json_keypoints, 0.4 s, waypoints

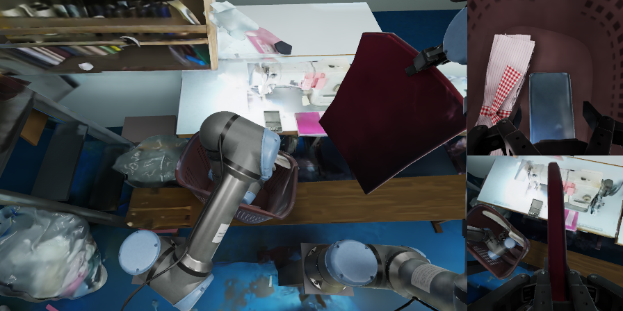R 389 -378 577, 33 19 -92, 38 -92 -6, 16. L 386 40 -234, 7 40 -91, 100 -4 6, 84. Camera -83 22 978, 48 3 -87, 5 -100 0
{"right": {"points": [349.7, -401.4, 687.5, 382.7, -361.6, 577.7, 396.3, -395.0, 575.7]}, "left": {"points": [377.6, -8.0, -124.6, 438.1, 37.9, -231.0, 334.8, 42.1, -237.5]}}

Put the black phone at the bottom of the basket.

{"right": {"points": [349.8, -401.6, 687.6, 385.7, -368.9, 577.4, 393.3, -387.8, 576.1]}, "left": {"points": [373.9, -6.9, -95.3, 430.8, 41.8, -202.4, 327.2, 44.2, -206.2]}}
